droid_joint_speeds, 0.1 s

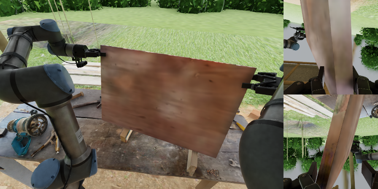R joints -126 -94 -78 -136 160 51, 425 -465 527, 38 89 -27, -92 40 1, 72. L joints -57 -108 -62 -180 26 -22, 559 224 525, 13 -99 -7, 97 15 -22, 42. Camera -113 -142 844, 74 16 -65, 22 -98 0

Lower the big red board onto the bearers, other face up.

[0.04, -0.06, 0.03, 0.12, 0.00, 0.16, 0.18, -0.05, -0.08, 0.08, 0.03, -0.05, -0.13, 0.53]
